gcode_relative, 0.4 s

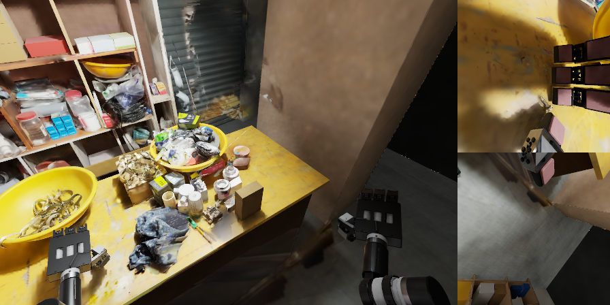R 517 -473 144, 76 18 -62, 19 -98 -6, 117, tips -37 85 167, 69 210 227, 67 239 202, 64 257 170. L 518 505 15, 73 -33 -59, -32 -94 13, 28, tips -21 -100 154, -33 -125 144, -39 -146 121, -38 -165 95. Base. Camera 112 -4 815, 78 -2 -62, -3 -100 0

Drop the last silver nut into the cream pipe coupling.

T2 G91 G1 X0.6 Y0.4 Z-3.8 A0.0 B0.0 C0.0 S28.0
T2 M100 (index) 2.9 0.9 -1.1
